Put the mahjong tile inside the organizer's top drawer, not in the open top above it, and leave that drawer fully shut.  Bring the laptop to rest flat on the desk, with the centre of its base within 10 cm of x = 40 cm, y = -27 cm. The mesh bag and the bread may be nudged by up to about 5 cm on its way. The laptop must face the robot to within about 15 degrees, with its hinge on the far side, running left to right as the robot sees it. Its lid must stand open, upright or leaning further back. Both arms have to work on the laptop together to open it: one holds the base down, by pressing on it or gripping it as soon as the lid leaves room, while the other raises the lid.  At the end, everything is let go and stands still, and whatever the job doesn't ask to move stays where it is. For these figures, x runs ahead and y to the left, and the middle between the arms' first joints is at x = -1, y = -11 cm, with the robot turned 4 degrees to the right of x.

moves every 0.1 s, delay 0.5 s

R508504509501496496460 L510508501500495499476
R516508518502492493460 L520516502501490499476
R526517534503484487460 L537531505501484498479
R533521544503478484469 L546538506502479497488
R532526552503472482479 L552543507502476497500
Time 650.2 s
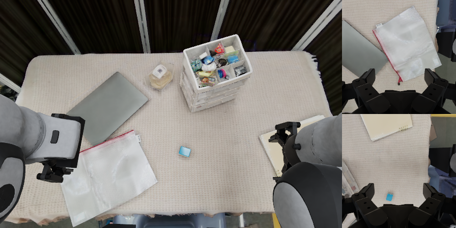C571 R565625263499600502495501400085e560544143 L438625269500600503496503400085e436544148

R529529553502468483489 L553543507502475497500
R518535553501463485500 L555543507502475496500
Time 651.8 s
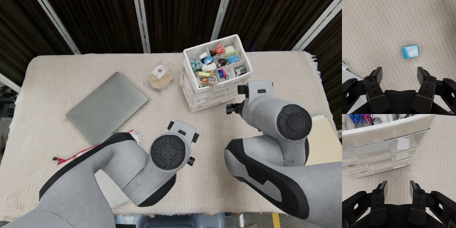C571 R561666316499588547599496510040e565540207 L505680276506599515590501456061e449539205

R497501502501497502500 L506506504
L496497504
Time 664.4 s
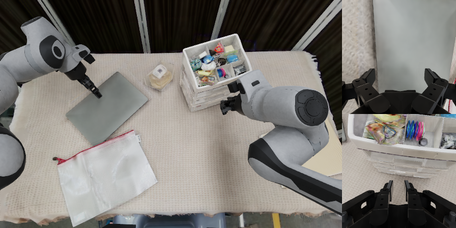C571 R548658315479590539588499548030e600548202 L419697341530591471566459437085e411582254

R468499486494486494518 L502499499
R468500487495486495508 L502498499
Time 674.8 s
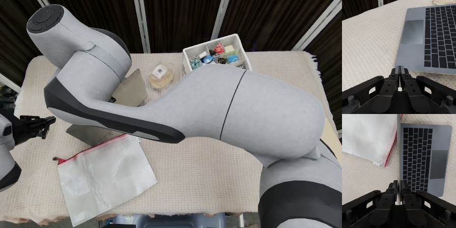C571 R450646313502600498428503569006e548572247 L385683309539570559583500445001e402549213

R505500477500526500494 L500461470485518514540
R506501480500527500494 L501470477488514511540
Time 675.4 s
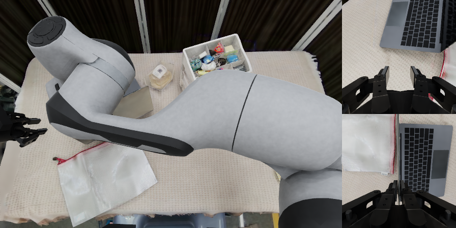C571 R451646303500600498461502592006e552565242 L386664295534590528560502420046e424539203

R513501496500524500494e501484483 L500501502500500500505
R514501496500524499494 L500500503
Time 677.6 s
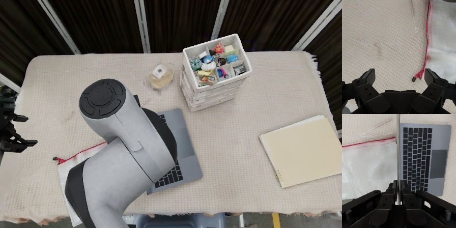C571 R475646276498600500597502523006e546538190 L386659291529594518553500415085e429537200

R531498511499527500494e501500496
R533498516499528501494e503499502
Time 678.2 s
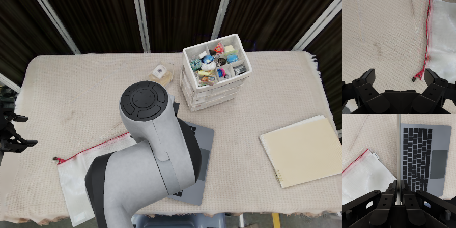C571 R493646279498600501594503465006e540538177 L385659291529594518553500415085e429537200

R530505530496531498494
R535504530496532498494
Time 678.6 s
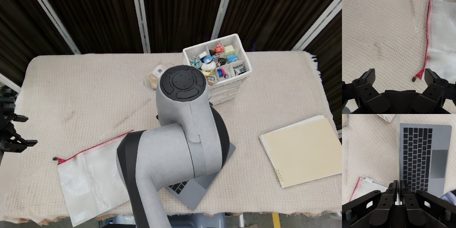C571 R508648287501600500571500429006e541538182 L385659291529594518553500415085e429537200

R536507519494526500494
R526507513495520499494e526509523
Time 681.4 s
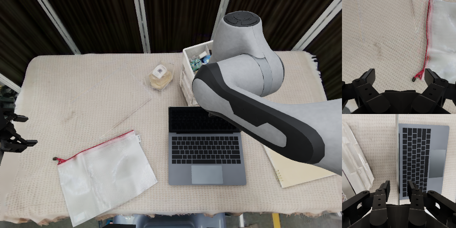C571 R535655308500598481499481402032e574545216 L385659291529594518553500415085e429537200

R513483460500500499531
R506488474501499500522
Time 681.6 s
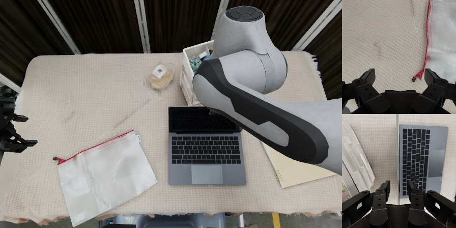C571 R535649309499598481499481402035e572543214 L385659291529594518553500415085e429537200

R507489478500500502512
R513493483
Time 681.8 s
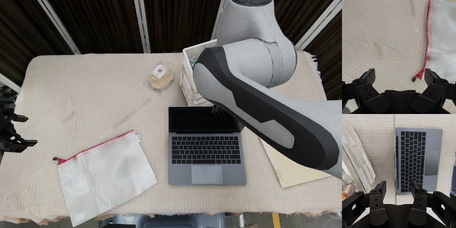C571 R536640306499598481500481402054e564540206 L385659291529594518553500415085e429537200

R503498492e495500490
R498506499e508498503
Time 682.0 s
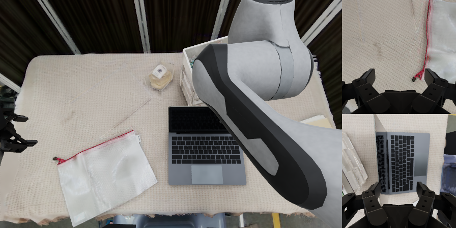C571 R539634296501598481499481402073e551538195 L385659291529594518553500415085e429537200

R505505501
R505503500
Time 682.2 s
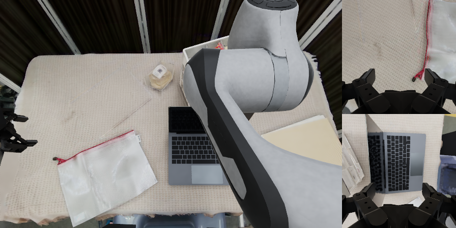C571 R540632292499598481500481402085e543538188 L385659291529594518553500415085e429537200

R501503499
R502503500
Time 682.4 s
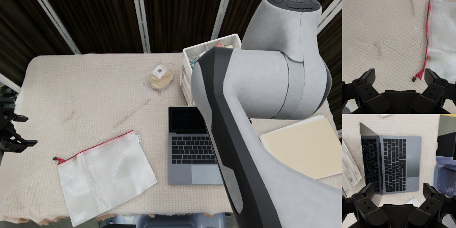C571 R540630290500598482500482402085e541538185 L385659291529594518553500415085e429537200

R503502500
hold
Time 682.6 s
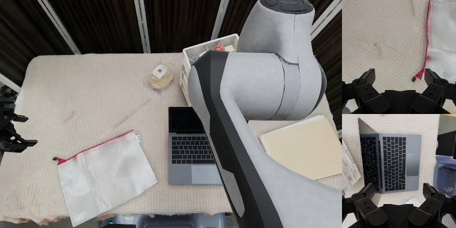C571 R540631290499598481500481402085e542538186 L385659291529594518553500415085e429537200

hold
hold
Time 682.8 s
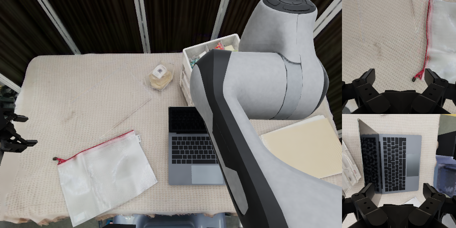C571 R540631290499598481500481402085e542538186 L385659291529594518553500415085e429537200

hold
hold
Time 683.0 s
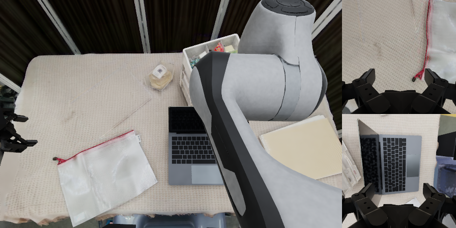C571 R541631290499598481500481402085e542538186 L385659291529594518553500415085e429537200

hold
hold
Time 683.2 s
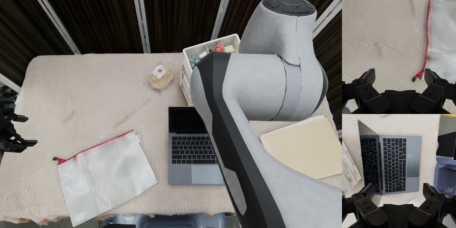C571 R541631290499598481500481402085e542538186 L385659291529594518553500415085e429537200

hold
hold
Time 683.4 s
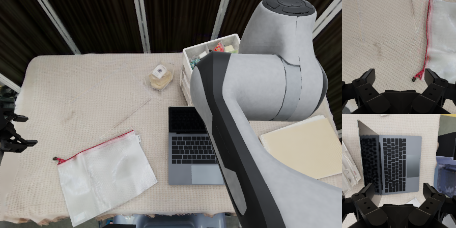C571 R541631290499598481500481402085e542538186 L385659291529594518553500415085e429537200

hold
hold
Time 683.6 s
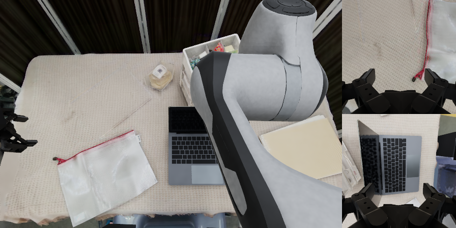C571 R541632290499598481500481402085e542538186 L385659291529594518553500415085e429537200

hold
hold
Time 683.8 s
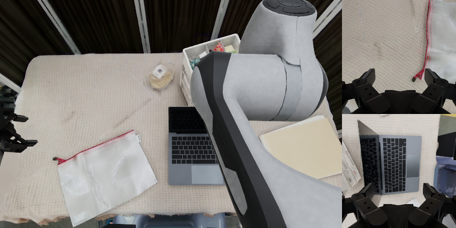C571 R541632290499598481500481402085e542538186 L385659291529594518553500415085e429537200

hold
hold
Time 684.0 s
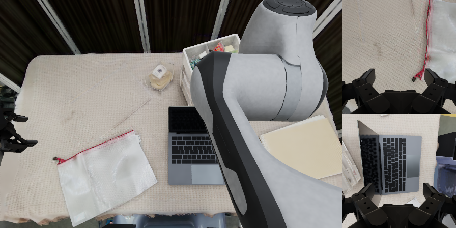C571 R541632290499598481500481402085e542538186 L385659291529594518553500415085e429537200

done
